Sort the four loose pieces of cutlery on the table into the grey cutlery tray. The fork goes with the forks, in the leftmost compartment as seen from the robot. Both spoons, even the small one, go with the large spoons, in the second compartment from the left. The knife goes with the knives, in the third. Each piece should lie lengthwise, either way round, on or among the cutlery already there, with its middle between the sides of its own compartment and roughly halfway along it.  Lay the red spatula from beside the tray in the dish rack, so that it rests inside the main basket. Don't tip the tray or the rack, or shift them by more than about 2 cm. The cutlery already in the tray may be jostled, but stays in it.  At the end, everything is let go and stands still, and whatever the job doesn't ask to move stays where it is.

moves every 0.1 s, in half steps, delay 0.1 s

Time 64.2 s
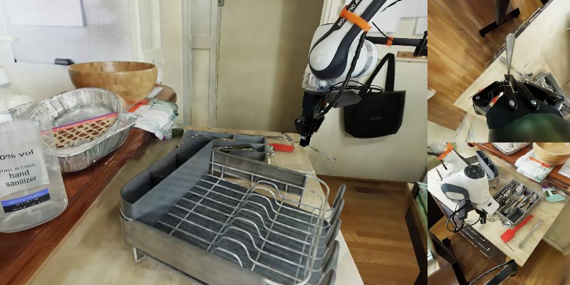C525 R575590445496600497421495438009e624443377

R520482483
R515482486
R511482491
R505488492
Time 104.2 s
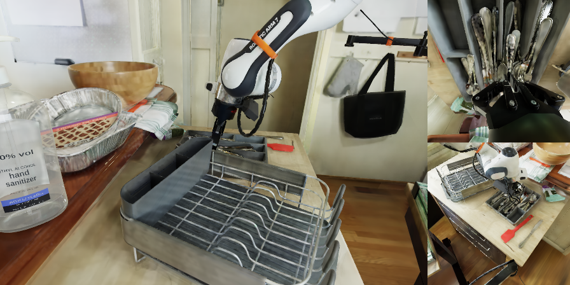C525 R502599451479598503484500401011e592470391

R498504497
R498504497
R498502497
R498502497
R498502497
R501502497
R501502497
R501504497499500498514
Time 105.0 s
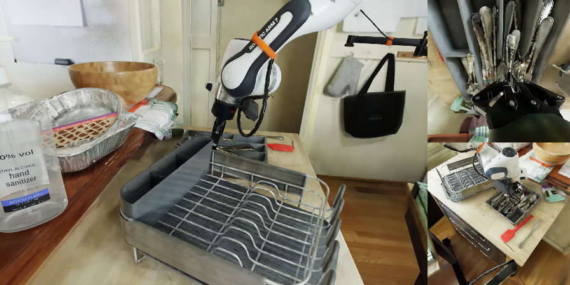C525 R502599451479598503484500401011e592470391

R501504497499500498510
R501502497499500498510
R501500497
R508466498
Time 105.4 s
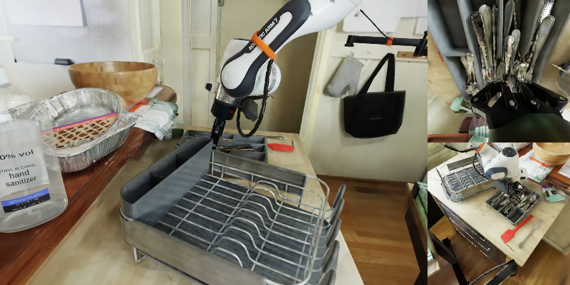C525 R502600451479598503484500401020e592470391

R512432497
R534414519500500496519
R560402539498500492519
R584416560498500489517
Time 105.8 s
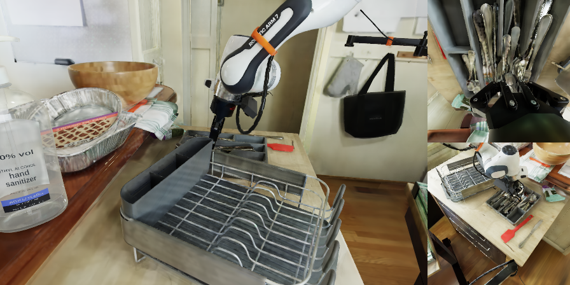C525 R501596452478598503484500401027e593469391

R598438572497498488508
R603460576499498487500
R601474573498498485500
R595478571498498485500
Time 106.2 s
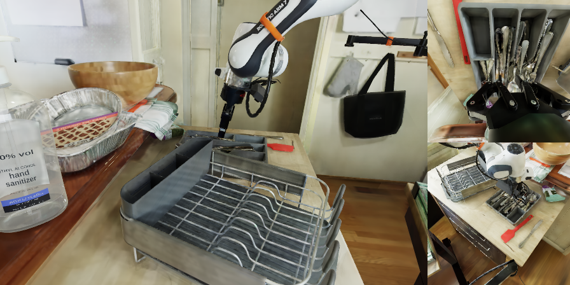C525 R511590463481598502484499401040e598466393

R590476570499496487500
R588476574499496487500
R587478577499496487500
R588480578500496484500
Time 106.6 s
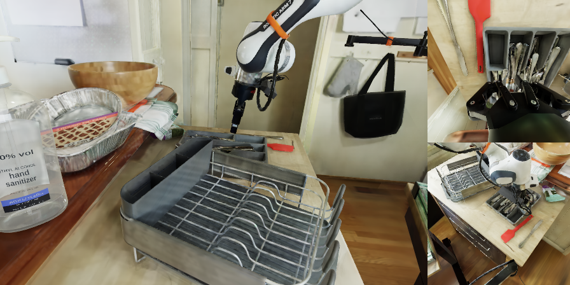C525 R522590472485599501484499401040e601466396

R587484581500496484500
R585486582500498484500
R585486582498498485500
R586486584498498485500
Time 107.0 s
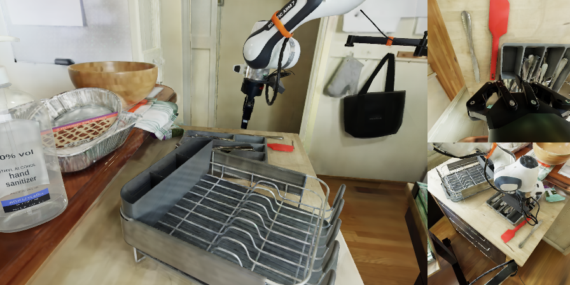C525 R532590483489599501485499401040e603468400

R586484584500496484500
R588484583500496484500
R585494582500496484500
R584502580498498485500
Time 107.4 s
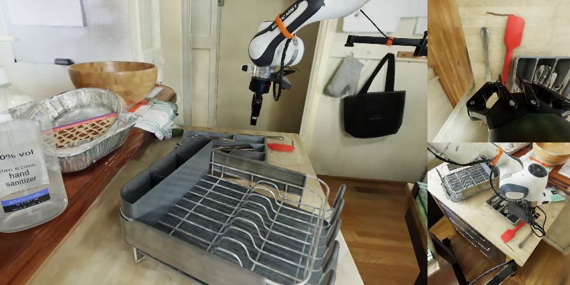C525 R542590494493600500486499401040e605471405

R580510576499498487500
R564506557500498488500
R551512544500498488500
R540514532501498490500
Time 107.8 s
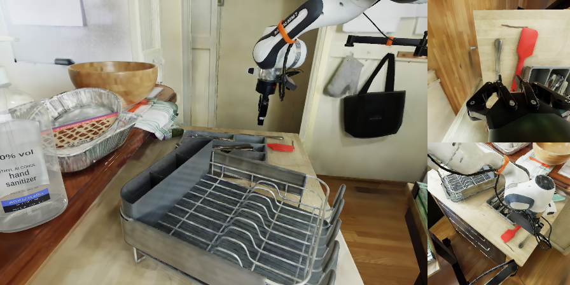C525 R550594502496600499486499401040e606475409

R536514525501498490500
R535512524499498491500
R535506524502498492500
R534500526502500492500
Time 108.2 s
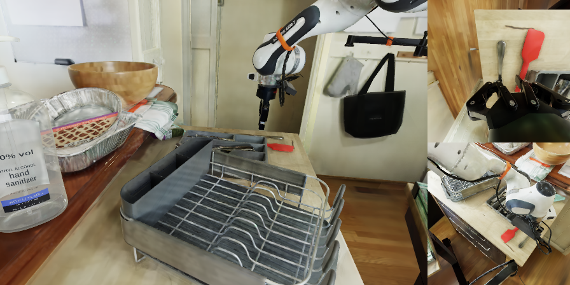C525 R552600504497600498486498401040e606480412

R531496526503500494500
R531494526503500494500
R530494524503498494500
R530494524503498494500
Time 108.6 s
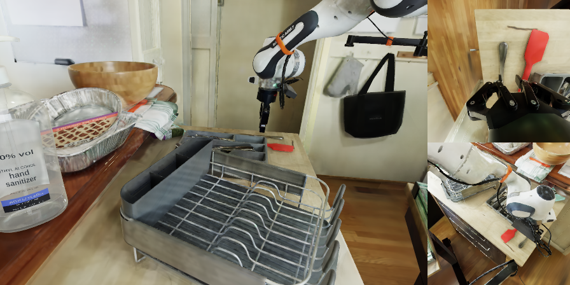C525 R553603505498600498486498401040e605482413

R528490523504500495500
R527486521504500495500
R524480521504500495500
R523478519504500495500
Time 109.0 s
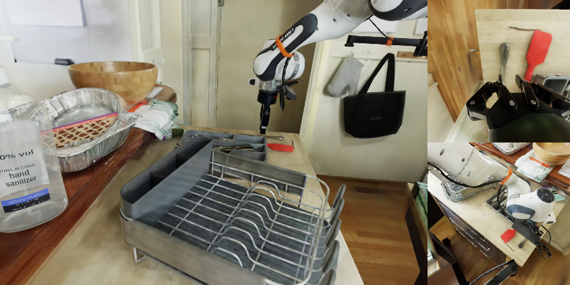C525 R554605506498600498486497401040e605483414

R523478519504500495500
R523478519504500495500
R523480515504500495500
R517484509
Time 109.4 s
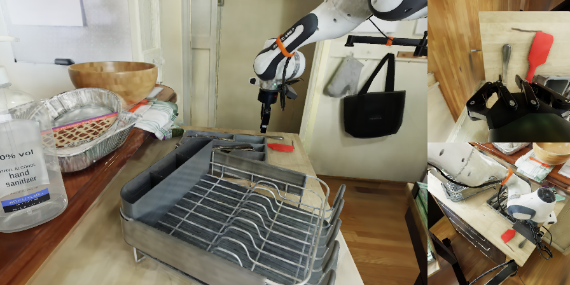C525 R555604508499600499487499401040e606483414

R511488498
R503490494
R502492492
R503494489
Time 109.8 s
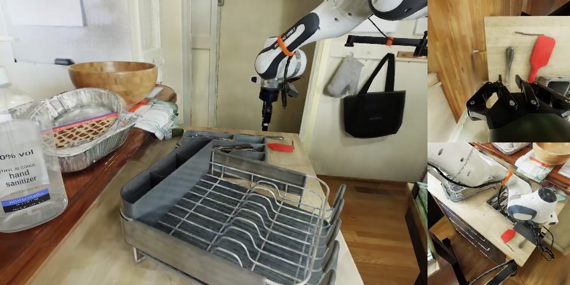C525 R557602509500600501487501401040e606483414

R503498489
R502500487
R503500489
R501500490
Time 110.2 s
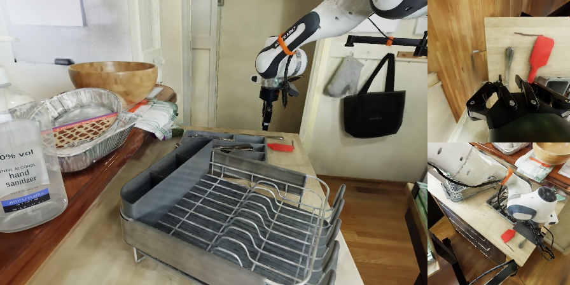C525 R557602509500600500487500401040e606483414

R499500494
hold
hold
hold
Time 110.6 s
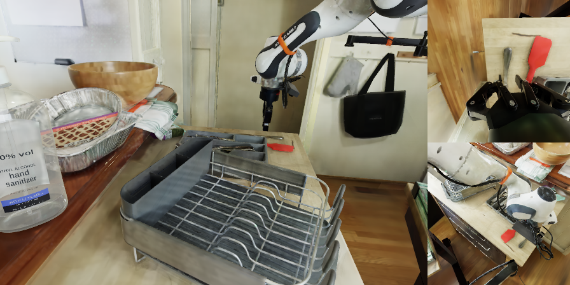C525 R557602508500600500486500401040e606482414

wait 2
R501518502
R501536502
R501546502500498500500
R497552506
R494550510
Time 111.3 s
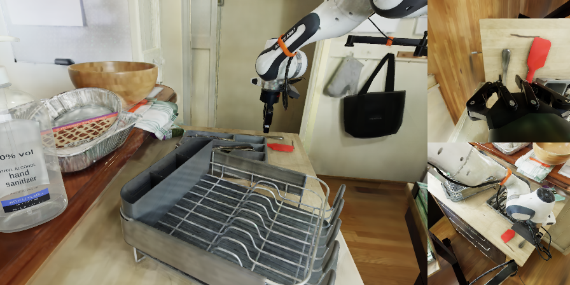C525 R558604506501600498486498401040e606483414

R491546517
R489538520505498504500
R485532523505498504500
R485526523505498504500
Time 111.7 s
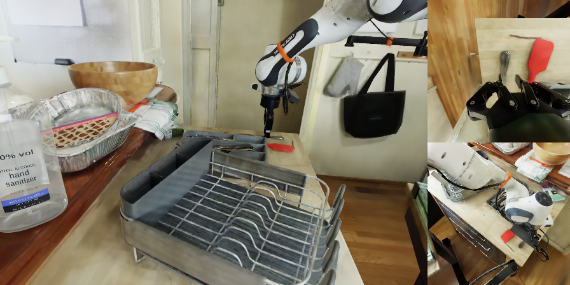C525 R559609505502600497486497401040e606484414

R485524525505498504500
R483522526506498506500
R483520526506498506500
R483518526506498506500
